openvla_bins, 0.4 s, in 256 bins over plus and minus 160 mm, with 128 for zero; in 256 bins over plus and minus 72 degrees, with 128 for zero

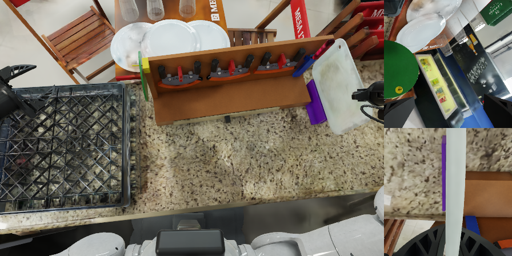R 546 -118 802, -7 -10 99, -99 14 -5, 5. L -427 -142 687, 52 -63 57, -61 -74 -27, 76. Camera 974, 1 -30 -95

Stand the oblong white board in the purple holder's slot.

127 137 156 128 128 128 0 128 128 128 128 128 128 215
